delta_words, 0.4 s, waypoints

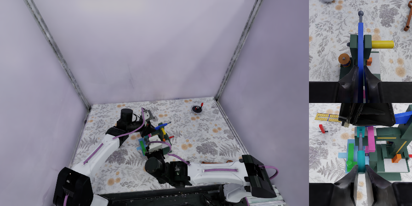R -31 663 319, -34 25 91, 93 -3 36, 13. L -15 650 427, 88 33 33, 35 -2 -94, 8. Camera 879, -1 72 70, 100 2 0

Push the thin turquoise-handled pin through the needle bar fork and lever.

R up 5 tipleft 1 close 13 L right 0 tipaway 0 close 8
